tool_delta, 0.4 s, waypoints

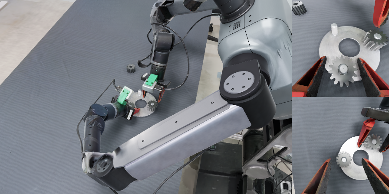R 27 744 630, -19 90 -38, -90 -1 43, 58. L -60 811 629, 49 60 63, 79 -1 -61, 57. Camera 829, 0 77 64, 100 0 0

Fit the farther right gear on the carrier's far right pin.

R485516503500500501501 L493499498501498501501
